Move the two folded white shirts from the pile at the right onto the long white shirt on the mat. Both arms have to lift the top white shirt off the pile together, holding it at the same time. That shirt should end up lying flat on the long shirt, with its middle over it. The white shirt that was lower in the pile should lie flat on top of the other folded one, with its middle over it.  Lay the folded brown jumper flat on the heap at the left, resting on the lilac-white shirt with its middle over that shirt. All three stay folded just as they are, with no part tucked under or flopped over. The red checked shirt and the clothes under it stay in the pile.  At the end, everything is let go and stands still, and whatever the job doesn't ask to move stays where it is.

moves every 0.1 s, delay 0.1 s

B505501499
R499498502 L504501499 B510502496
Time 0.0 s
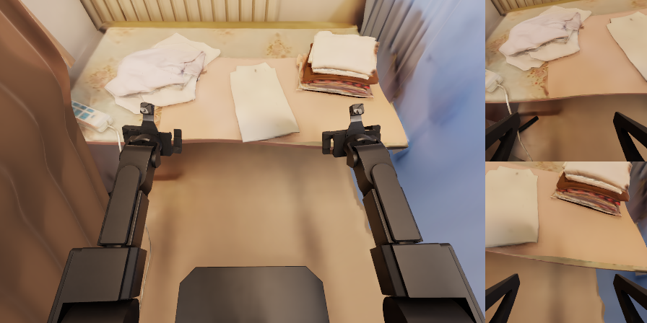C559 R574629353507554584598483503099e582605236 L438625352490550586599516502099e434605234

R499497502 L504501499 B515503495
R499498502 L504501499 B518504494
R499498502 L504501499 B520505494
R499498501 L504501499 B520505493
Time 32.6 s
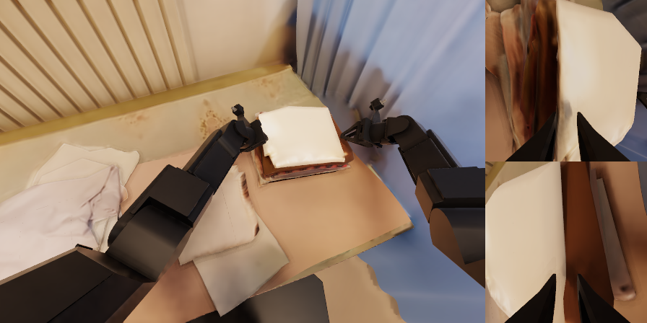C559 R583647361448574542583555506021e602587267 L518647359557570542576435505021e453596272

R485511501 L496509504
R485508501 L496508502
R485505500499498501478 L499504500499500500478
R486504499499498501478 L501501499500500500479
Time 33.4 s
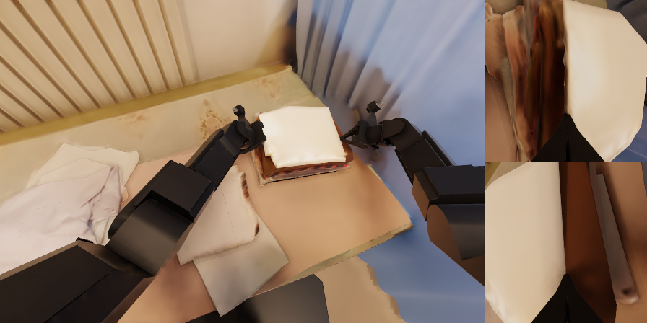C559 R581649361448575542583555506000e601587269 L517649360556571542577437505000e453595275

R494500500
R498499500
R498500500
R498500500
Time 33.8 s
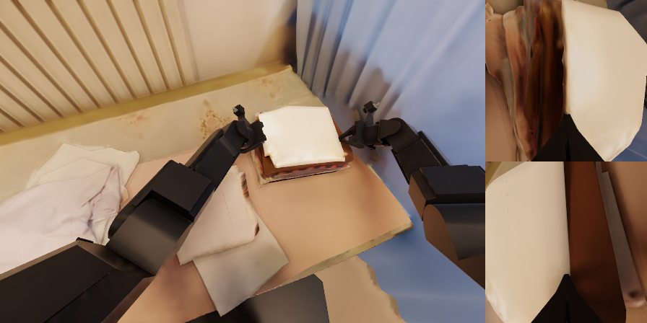C559 R580650362448574541583555506000e600587269 L517649360556571542577437505000e453595275

hold
R498499500
R498499500
R498500500
R498499500
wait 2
R498499501
R498499501
hold
R499500500500499500520 L500499499500500500520
R499500500501499500520 L500499499500500499520
R498499500500500500517 L502498499500500499517
R496499499 L509495498
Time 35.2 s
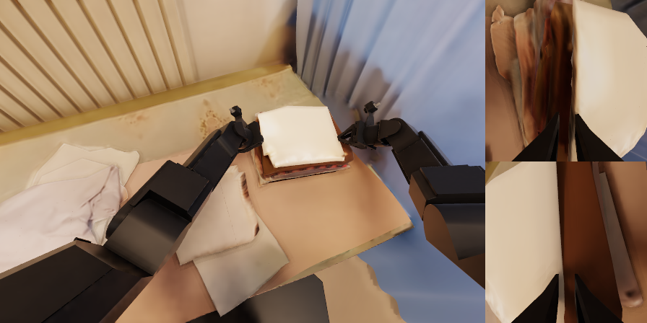C559 R580650362448575542584554506017e600587269 L515650360554572543578438506016e452595275

R496498500 L510495498
R496498501 L510495498
R496499501 L510495498
R495501501 L511497499
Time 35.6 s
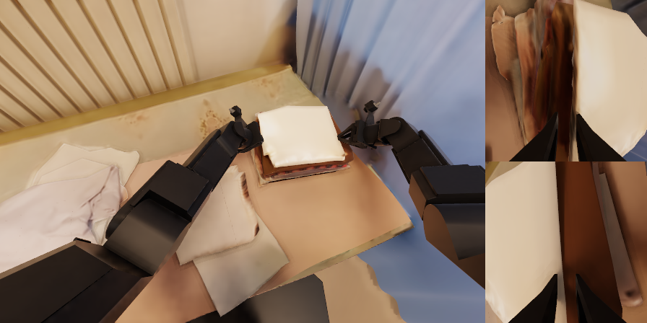C559 R580650362449575541584554506018e600587269 L515650361554572543578438507018e452595275

R494504501 L512499500
R494505499 L511500499
R494505498 L511498499
R493504498499498501482 L510498498500501499482
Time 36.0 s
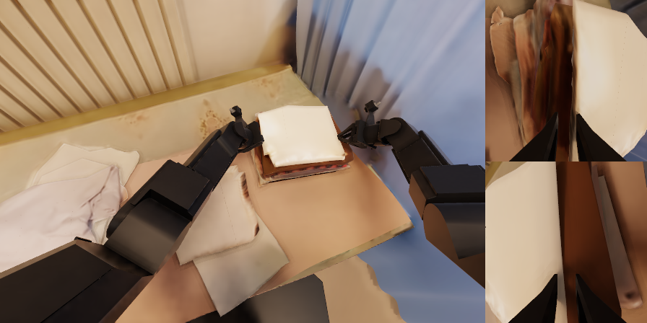C559 R581650362449574543584554505018e600587269 L515651361554572544578437506018e453594275

R493504499499498501482 L510498498500501499482
R497505499499500500494 L506499498499501499493
R497505497 L503500499499501500494
R496504497 L503500499500501500494
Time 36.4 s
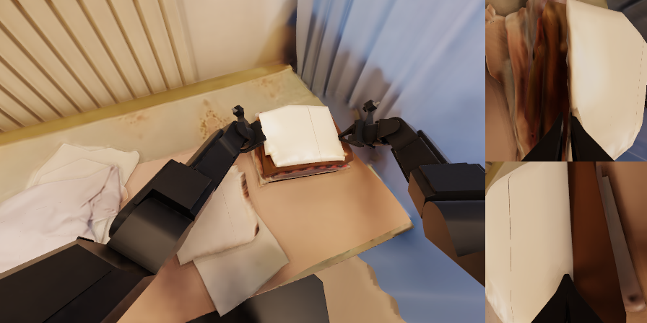C559 R580650363448574542583555507000e600587270 L517650361556571543577436506007e454594275

R497503498 L502501499
R497503498 L502501499
R496502499 L502501499
R496502498 L502501499
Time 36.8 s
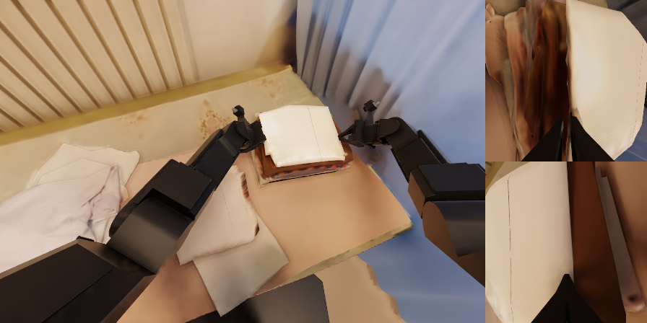C559 R580650363448574543583555506000e600587270 L517650361556571543577436505007e454594275

R496502499 L502500499
R497502498 L502500499
R496502498 L502500499
R496502498 L502500499
R497503498 L502500499
R497503498 L502500499
R496502498 L502500499
R496502498 L502500498
R496502498 L502501498
R497503498 L502501498
R496503498499499500522 L501501498
R497502498499499500522 L502501498
R495501498499499500518 L502501498
R491501498500498501505 L503501498
R490501499 L503500498
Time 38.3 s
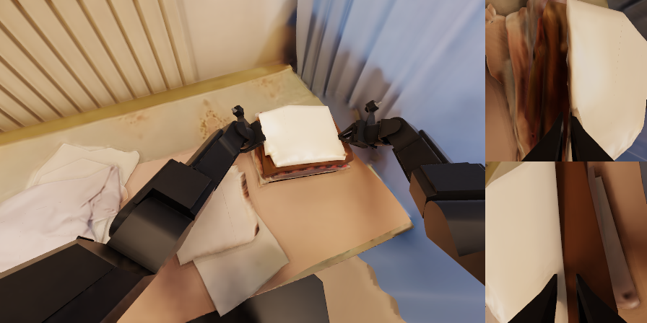C559 R581650363449575543584554505019e601586270 L517650361556571543577436506007e454594275

R490501498 L503500498
R490501498 L503500498
R493503499 L503500498
R495505499 L503500498
